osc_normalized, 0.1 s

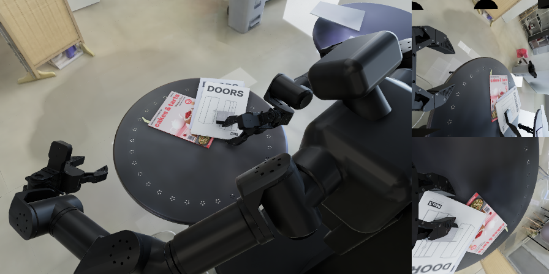R 392 -27 30, 57 31 -76, 79 -46 41, 56. L 539 444 139, 41 -58 -71, -88 -46 -13, 76. Camera -59 484 981, 43 -38 -82, -66 -75 0

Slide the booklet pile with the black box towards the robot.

[0.036, -0.015, 0.001, 0.000, 0.000, 0.000, -0.03, 0.000, -0.001, 0.002, 0.000, 0.000, 0.000, -0.40]
